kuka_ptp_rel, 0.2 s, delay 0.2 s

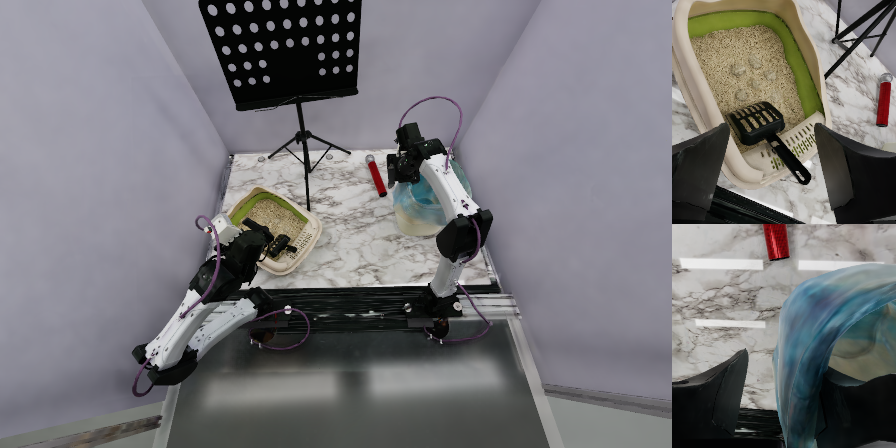R joints 15 107 111 -68 4 10, 406 -196 221, 44 7 -90, 8 -100 -4, 54. L joints -41 32 52 -62 -49 -63, 186 290 256, 87 25 -43, 45 -78 44, 84. Camera -156 27 961, 47 1 -88, -2 -100 -2

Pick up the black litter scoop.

R: PTP_REL {A1 -0.09, A2 -0.10, A3 -0.41, A4 0.48, A5 -0.02, A6 0.00}
R: GRIP(54.7)
